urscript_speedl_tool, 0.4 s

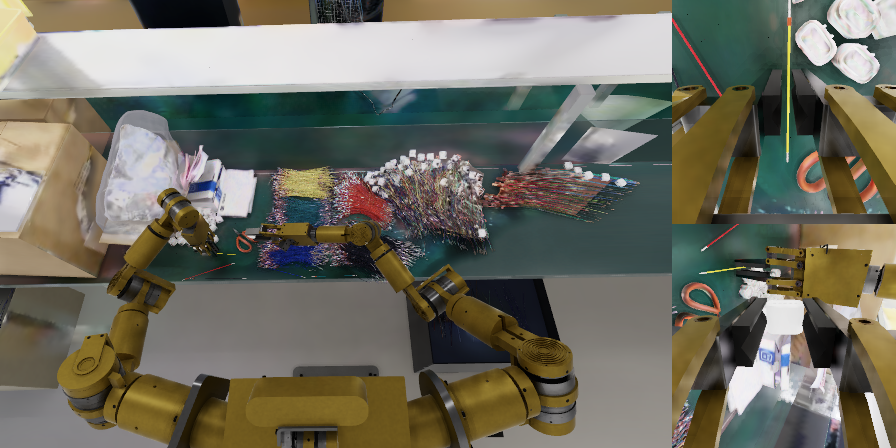R -293 1036 495, -91 37 18, -38 -93 1, 28. L -480 1202 508, 0 100 0, 8 0 100, 8. Camera 1226, -2 89 46, 100 2 0

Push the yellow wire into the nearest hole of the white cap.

speedl(in_tool([0.000, 0.000, 0.000, 0.00, 0.00, 0.00]), a=5) # right
rq_move(255) # right
speedl(in_tool([0.000, 0.001, 0.005, 0.00, 0.00, 0.00]), a=5) # left
rq_move(231) # left
